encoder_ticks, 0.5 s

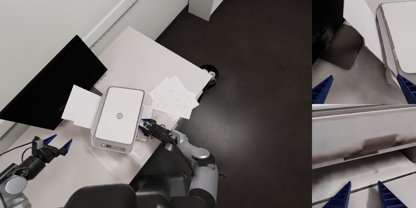R joints -38 -26 73 -53 -30 -27 -75, 423 26 39, 55 79 -27, 82 -57 0, 44. L joints 21 42 42 -116 85 64 128, 343 430 275, 76 -28 -58, -36 -93 -1, 103. Camera 204 -193 1062, 32 9 -95, -10 -99 -12
1613,1753,2878,1446,1712,1741,1191,44,2292,2524,2523,723,3018,2779,3499,103

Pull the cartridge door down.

1509,1720,2997,1495,1762,1629,1336,60,2292,2524,2523,723,3018,2779,3499,103
